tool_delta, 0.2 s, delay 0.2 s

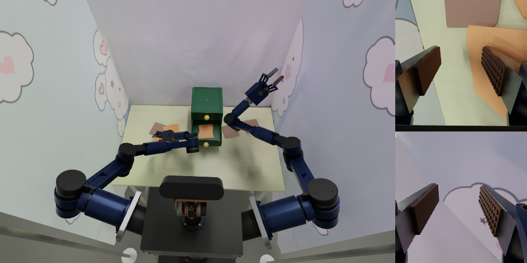R 386 806 826, 71 -57 42, 69 69 -23, 46. L -275 1244 716, -70 64 31, 59 77 -25, 45. Camera 1282, -1 85 52, 100 1 0

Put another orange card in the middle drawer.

R499499498500499501499 L495504503500500500499
